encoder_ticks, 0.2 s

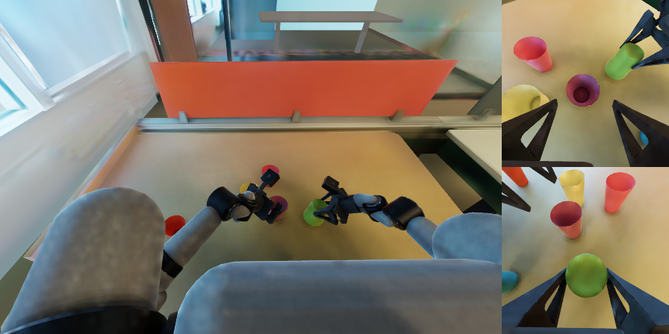R joints 24 57 5 -130 12 29 -47, 427 -187 100, 33 61 -72, 86 -52 -4, 60. L joints 7 35 -33 -131 14 53 -12, 431 -13 127, 42 -59 -69, -75 -65 10, 88. Torso joints 698. Base. Camera 64 61 683, 70 -1 -72, -1 -100 0
2322,2695,2101,572,2185,2376,1508,60,2129,2443,1677,554,2206,2656,1915,88,698,0,0,2048

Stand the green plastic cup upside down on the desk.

2315,2697,2083,574,2160,2369,1515,55,2116,2445,1649,558,2181,2668,1928,90,698,0,0,2048
